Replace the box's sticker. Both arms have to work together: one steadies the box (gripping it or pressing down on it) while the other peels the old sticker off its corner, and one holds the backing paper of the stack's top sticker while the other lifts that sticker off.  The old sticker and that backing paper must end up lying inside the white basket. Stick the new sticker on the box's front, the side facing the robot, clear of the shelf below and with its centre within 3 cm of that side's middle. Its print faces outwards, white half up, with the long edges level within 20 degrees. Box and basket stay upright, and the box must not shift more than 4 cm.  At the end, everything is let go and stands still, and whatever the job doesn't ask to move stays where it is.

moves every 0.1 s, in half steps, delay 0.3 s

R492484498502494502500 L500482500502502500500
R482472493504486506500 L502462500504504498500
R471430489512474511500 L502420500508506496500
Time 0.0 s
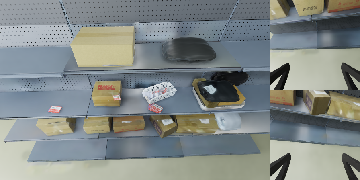C547 R566789294505550586598483504099e578768176 L426793285485555582599515508099e429768167

R469406482515466513500 L498386500512508497500
R467392478517462513500 L498362500516510497500
R465390476517460513500 L500358500516512497500
R461388476519460515500 L500354500518512497500
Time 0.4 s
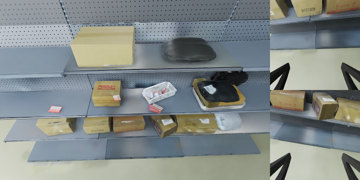C547 R560780294489547588598490518099e582767176 L427786284488556582599513506099e427767167

R461384480519460515500 L500348504518510497500
R461384484519460513500 L500346504518510499500
R462374492523460513500 L504348504520512499500
R454378492518462509500 L502350500518510499500
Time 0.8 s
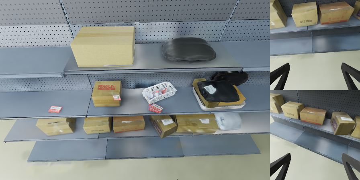C547 R550760288457534583589499546099e592763176 L427764283497552585600508499099e422765169

R446392491510464504500 L502354498516510497500
R426394492506464498500 L502350500520512497500
R418402494501466488500 L498354498518510499500
R410402494499466484500 L500358496516510499500
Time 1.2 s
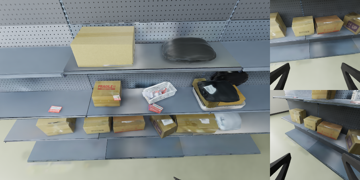C547 R542738285433521571573501569099e599758185 L428739283505547588600504493099e417762177

R408404496497468480500 L504356496518510497500
R406408496497468480500 L500362494516508497500e447438562
R402408495497468482500 L502368494516508499500e435428555
R400414497493468482500 L504404492512508505500
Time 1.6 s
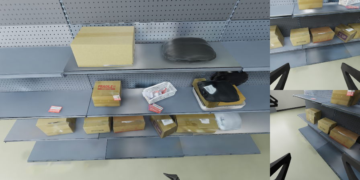C547 R526720284420530552555499584099e599749205 L429714283514540591599500485099e411755189

R402420503489468479500 L510432494510508502500
R410424508489472481500e469374607 L510470496504506500500e462466500
R414426508491474482500e472364593 L506484496e453466486
R446456510493482480500 L502494494502500508500
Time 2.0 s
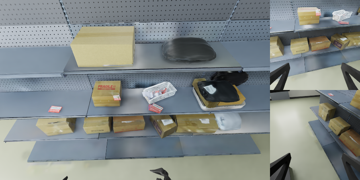C547 R509702282417545532534496594099e593734228 L428692283518533593598499481099e402744199

R461470514492490490500 L510492494
R474496505492494496500e493458518 L514494497e480484493
R486506505494498498500e508472506 L510494496e480484493
R506504508 L504498494
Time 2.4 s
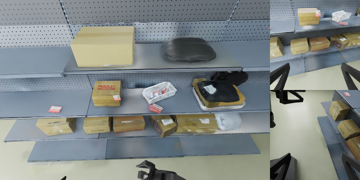C547 R495688282418555517518497598099e587713245 L427691282518533593598499481099e396739198

R505502510 L502494498
R504500508 L500496500
R504500508
R504498504
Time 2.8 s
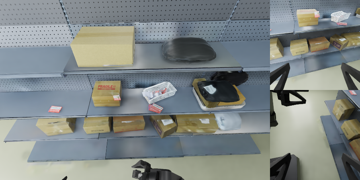C547 R491688282419557513515499599099e585709247 L428690282519532593598500480099e394738198

R502498502
hold
hold
hold
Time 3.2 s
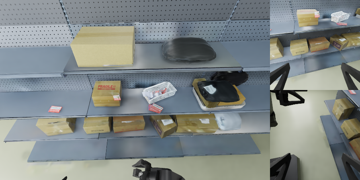C547 R492688282419557513516499599099e585709247 L428690282519532593598499480099e394738198

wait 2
B505499500
B510498500
B515497501
B519497502
B520496502
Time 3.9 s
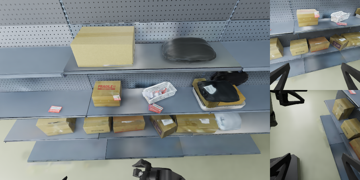C547 R492688283419557513516499599099e586708247 L428690282519532593598500480099e394738198

B520496502
B520495501
B520495501
B520495502
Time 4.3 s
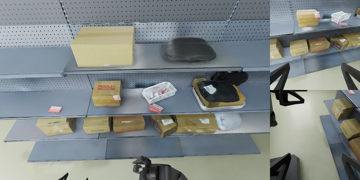C547 R492688287419557513516500599099e586708251 L429690286519532593598500480099e394738201

B520495502
B520495502
B520495502
B520495502
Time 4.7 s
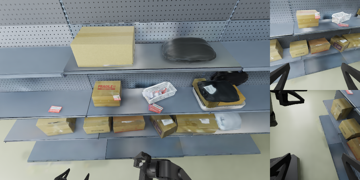C547 R492688291419557513516500599099e586708256 L429690291519532593598500480099e395738206

B520495503
B520495503
B520495502
B520496502
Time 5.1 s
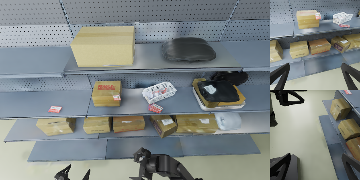C547 R492688296419557513515500599099e586708261 L429690295519532593598500480099e395738211

B520496502
B520496502
B520495502
B520495502
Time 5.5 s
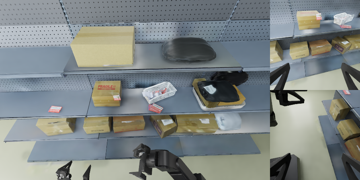C547 R492688301419557512515500599099e586708266 L429690300518532593598500481099e395738215

B520495502
B520495502
B520495502
B520495503
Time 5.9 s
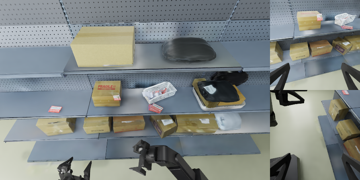C547 R492688306419557512514500599099e586708271 L429690304518532593598500481099e395738219

B520495503
B520495502
B520495502
B520495502
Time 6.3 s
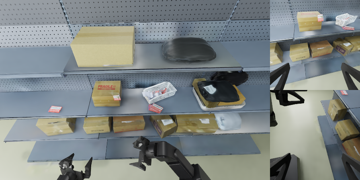C547 R492688310419557512514500599099e587708276 L429690309517532593598500482099e396738224

B520495502
B520495502
B520495502
B520496502
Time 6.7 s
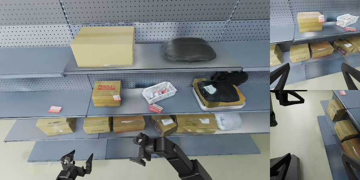C547 R492688315419557511513500599099e587708282 L429690313517532593598500482099e396738228

B520496502
B520496502
B520495503
B520495503
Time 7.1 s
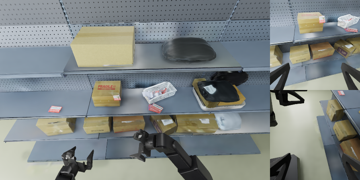C547 R492688320419557511513500599099e587708287 L429690318517532593598500483099e396738232

B520495502
B520495502
B520495502
B520495502
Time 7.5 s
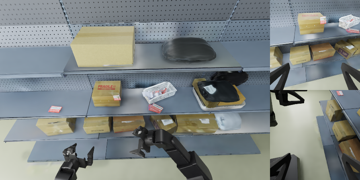C547 R491688325419557511513500599099e587708292 L428690322516532593599500483099e396738236

B520495502
B520495502
B520495502
B520495502
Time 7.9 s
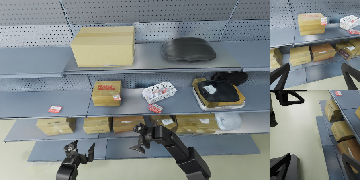C547 R491688329419557510512500599099e587708297 L428690327516532593599500483099e397738241

B520495503
B520495502
B520495502
B520495502
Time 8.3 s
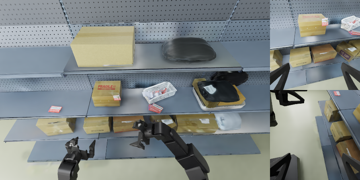C547 R491688334419557510512500599099e587708302 L428690331515532594599500484099e397738245

B520496502
B520496503
B520496502
B520495502
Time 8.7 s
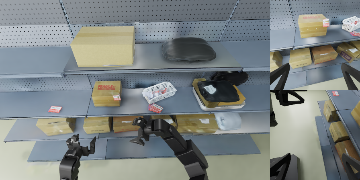C547 R491688339419557510511500599099e587708307 L428690336515532594599500484099e397738250

B520495502
B520495502
B520495503
B520495502
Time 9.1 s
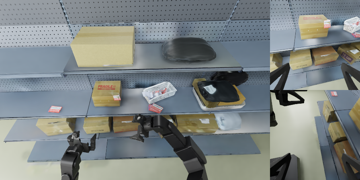C547 R491688344419557509511500599099e586708312 L428690340515532594599500485099e397738254

B520495502
B519495502
B519495503
B519495502
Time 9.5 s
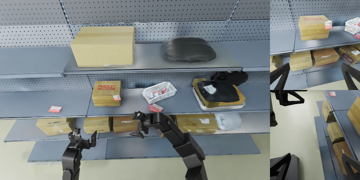C547 R490688348418557509510500599099e586708318 L427690345514532594599500485099e397738258

B520495502
B520495502
B520495502
B520495502
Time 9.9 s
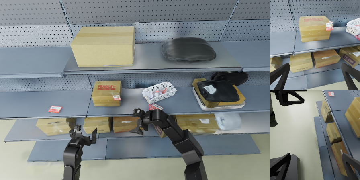C547 R490688353418557509510500599099e586708323 L427690349514532594599500486099e397738263

B520495502
B520495503
B520495502
B520496502
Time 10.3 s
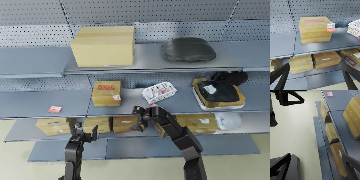C547 R490688358418557508510500600099e586708328 L427690353513532594599500486099e398738267

B520496502
B520496503
B520495502
B520495502
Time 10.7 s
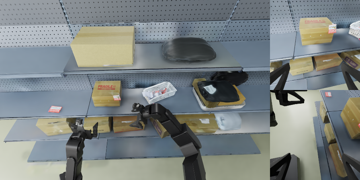C547 R490688363418557508509500600099e586708333 L427690358513532594599500486099e398738271

B520495502
B520495502
B520495502
B520495503
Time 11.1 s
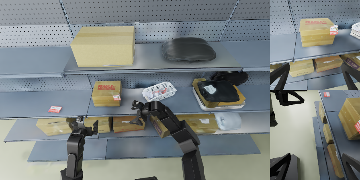C547 R489688367418557507509500600099e585708338 L426690362513532594599500487099e398738276

B520495503
B520495502
B520495502
B520495502
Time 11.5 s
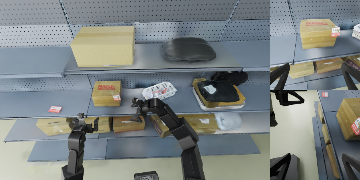C547 R489688372418557507508500600099e585708343 L426690367512532594599500487099e398738280

B520495502
B520495502
B520495502
B519495502
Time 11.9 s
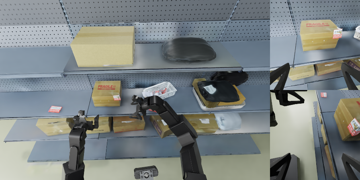C547 R488688377418557507508500600099e585708348 L426690371512532594599500488099e398738284

B519495502
B519495502
B520495502
B520495503
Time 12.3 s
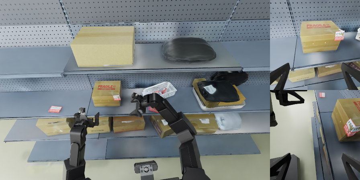C547 R488688382418557506508500600099e585708354 L425690376511532594599500488099e398738289

B520495503
B520495502
B520496502
B520496502
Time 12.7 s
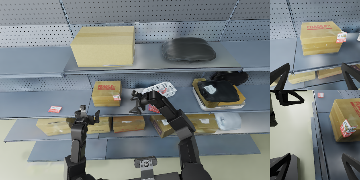C547 R488688386418557506507500600099e585708359 L425690380511532594599500488099e398738293

B520495502
B520495502
B520495502
B520495502
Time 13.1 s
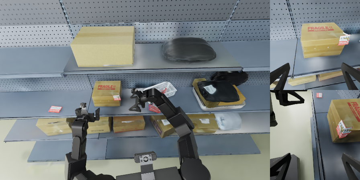C547 R487688391418557506507500600099e584708364 L424690385511532594599500489099e398738297

B515496502
B510497501
B505498501
hold
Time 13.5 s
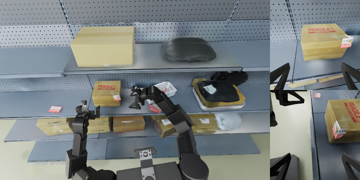C547 R487688396418557505506500600099e584708369 L424690389510532594599500489099e398738301

hold
hold
R484502514501500494460 L502500516498502500460
R466506525500500488460 L502500531496506501460
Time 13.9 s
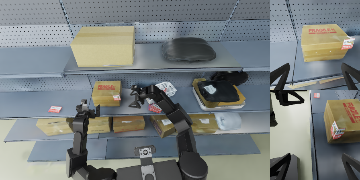C547 R487688397418557505506500600099e583708371 L424690390510532594599500489099e397738303

R435508545499500480460e449420531 L500502567490510503466e479452533
R415512554498498473468e428396536 L496508594484512502487e477436549
R415516566497500467484 L488510611479510505500
R413518568494502471500 L487512617477510503500
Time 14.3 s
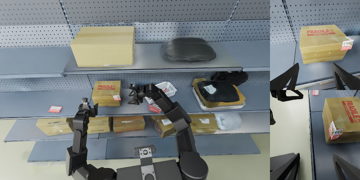C547 R482689401421562505506499600056e579704373 L426689394514532594599500485057e397735306

R429522556493504477500e408412507 L495520615480512499500
R451518547497506481500e429418500 L496526609482510499500e511440562
R489510535500506486500 L495536590482506499500e511452548
R499508520499506496500 L493536576486500500500
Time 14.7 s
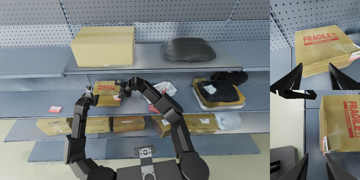C547 R465691410434575502503499600032e563686378 L426688415522543588597503475050e395722318

R499510504 L500530551492500497500
R498508500e502474498 L501530531
R498508500e502474498 L496518514
R511504510503502492500 L497508508
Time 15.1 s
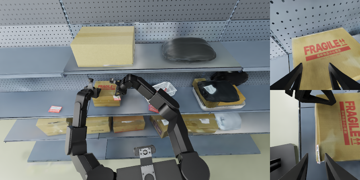C547 R461692415439579504505499600032e555676378 L426692430526549583595500470050e397714327

R505496505 L499504504
R501498504 L499504504
L501504504
L501504504
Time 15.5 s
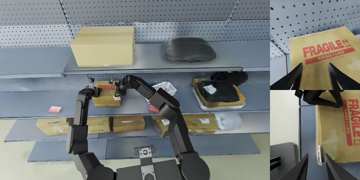C547 R460693415441581503504499600032e555674378 L426695433527550582595499470050e399714329

L502502502
hold
hold
R498506502 L500510502
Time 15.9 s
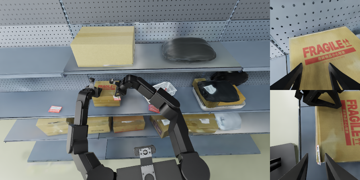C547 R460693415440580503505500600032e555673378 L426695433527550582595499470050e399714329

R495512503500498500500 L501518504500498500500
R491522503 L502532502
R486528502 L504540501
R484534500e486496498 L502546498
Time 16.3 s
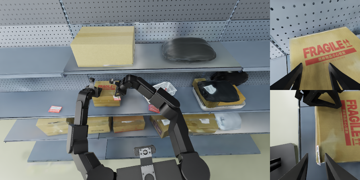C547 R460693416440580503505499600032e555673378 L426695434526550583596500470050e399714329

R479534495e482494497 L500542498
R485528494 L500532498
R483510493 L500530498
R485508492 L499528496
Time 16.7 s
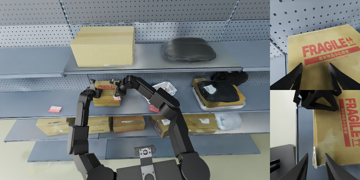C547 R459697417439579503505500600032e554673378 L426699434526549583596500471050e399716328

R487506492 L501528496
R489506492500496500468 L499528496
R489506492500496500468 L499528496
R489506492500498498483 L499528496
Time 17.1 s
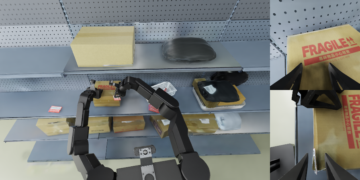C547 R458699418440580503505500600032e553673377 L426700435526548584596500471050e399717328

R491506495 L499528496
R491504493 L499526496
R493504495 L501526496
R496502489 L501526496
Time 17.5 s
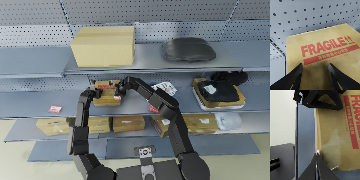C547 R458699417440580503504499600001e553673377 L426700435526547584596500471050e399717328

R496500485 L501526496494498501500
R504494476 L501526496
R509488467 L503526496
R524484463502494502500 L503526496
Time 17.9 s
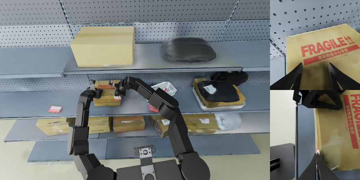C547 R458699417440580503505500600001e553673377 L426700435526547584596500471050e399717328

R537480467500494502500e555488500 L503526496
R562478479e571484498 L503516496
R580480492 L503508496
R595474502504502501500 L507488493
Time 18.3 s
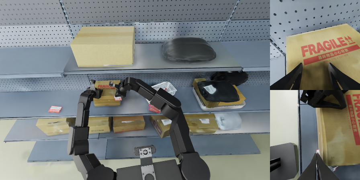C547 R461697413440580503505500600001e558672377 L426700435525547585596500472050e399717328

R605478512504504503500 L512468488
R614484523502506502500 L530452472500502500540
R618488534502510502500 L551438457504504501540
R618494538502512502500e585492474 L585438442504504501528
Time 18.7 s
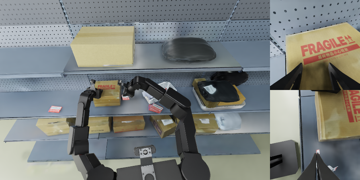C547 R477695414441581504507500600001e573671377 L426700434524551583596500472050e400717328

R620498538500510502500e579490473 L609448433500504502508
R623500541500512498500 L630464438495506507500e520482531
R624496549500516500500 L635468447491506507500e524460544
R628496551500516502500 L632466453488504512500
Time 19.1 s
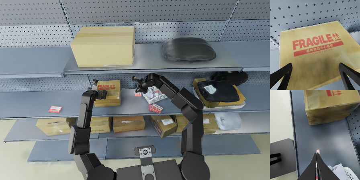C547 R500693421440580509515500599001e590671373 L435695425522557579597497476090e401717330

R629494556500518502500 L636456457489504508500
R629496556500518502500 L638466458486504510500e507328560
R629492556500518502500 L622470457485502516500e526312558
R628490553502520502500e525476483 L611472460485502516500
